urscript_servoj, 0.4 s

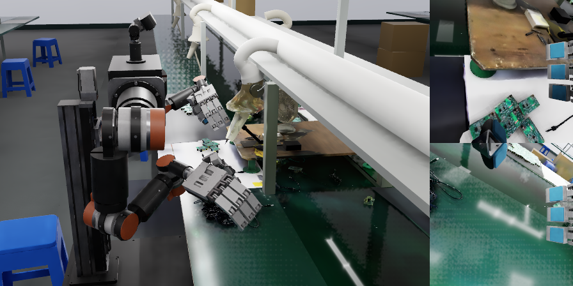R joints 87 -93 37 109 -102 -107 -77, 309 -469 170, 57 22 -79, -3 97 25, 84, tips -101 -50 144, -126 -150 145, -100 -170 142, -72 -186 139. L joints -91 -45 -119 87 -127 -113 -77, 339 472 124, 46 7 -89, 45 -88 17, 86, tips -103 51 143, -125 156 144, -95 170 143, -64 180 139. Camera 42 -1768 838, 13 93 -34, 99 -14 0
servoj([1.5198, -1.6236, 0.6521, 1.8937, -1.7760, -1.8742, -1.3469]) # right
rq_move(104) # right
set_thumb([-0.101, -0.050, 0.144]) # right
set_index([-0.126, -0.150, 0.145]) # right
set_middle([-0.100, -0.170, 0.142]) # right
set_ring([-0.072, -0.186, 0.139]) # right
servoj([-1.5883, -0.7837, -2.0761, 1.5213, -2.2202, -1.9653, -1.3426]) # left
rq_move(104) # left
set_thumb([-0.103, 0.051, 0.143]) # left
set_index([-0.125, 0.156, 0.144]) # left
set_middle([-0.095, 0.170, 0.143]) # left
set_ring([-0.064, 0.180, 0.139]) # left

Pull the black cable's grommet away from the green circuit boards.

servoj([1.5741, -1.5808, 0.6596, 1.8734, -1.7364, -1.7758, -1.4950]) # right
rq_move(116) # right
set_thumb([-0.101, -0.053, 0.143]) # right
set_index([-0.120, -0.142, 0.145]) # right
set_middle([-0.095, -0.161, 0.142]) # right
set_ring([-0.067, -0.177, 0.139]) # right
servoj([-1.6117, -0.7972, -2.0090, 1.5041, -2.2117, -1.9206, -1.5090]) # left
rq_move(125) # left
set_thumb([-0.103, 0.055, 0.141]) # left
set_index([-0.117, 0.144, 0.144]) # left
set_middle([-0.088, 0.157, 0.142]) # left
set_ring([-0.058, 0.168, 0.137]) # left
